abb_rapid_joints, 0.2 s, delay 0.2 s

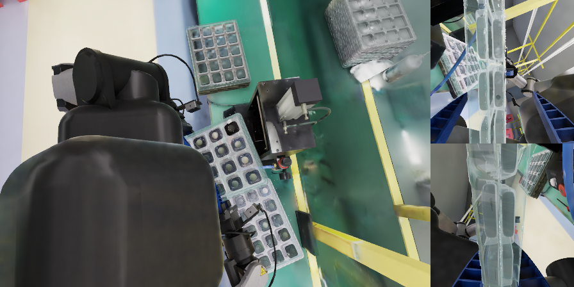R joints -11 -48 45 -97 42 -65 41, 141 1 213, -22 98 -1, 33 6 -94, 29. L joints 49 24 1 -100 -45 -83 -24, 85 137 210, 52 -85 11, -32 -8 94, 102. Camera 142 3 923, 2 19 -98, 99 -12 0
T_ROB_R: MoveAbsJ [-10.8,-48.4,45.0,-97.1,41.8,-64.5,41.3], vmax, fine, tool0;
T_ROB_R: g_MoveTo 28.6;
T_ROB_L: MoveAbsJ [48.5,24.3,0.6,-99.6,-44.7,-83.4,-23.6], vmax, fine, tool0;
T_ROB_L: g_MoveTo 101.6;

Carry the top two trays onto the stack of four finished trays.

T_ROB_R: MoveAbsJ [-10.1,-48.7,44.8,-96.5,40.7,-65.2,40.2], vmax, fine, tool0;
T_ROB_R: g_MoveTo 0.0;
T_ROB_L: MoveAbsJ [48.5,24.5,0.4,-99.5,-44.5,-83.3,-23.4], vmax, fine, tool0;
T_ROB_L: g_MoveTo 101.8;
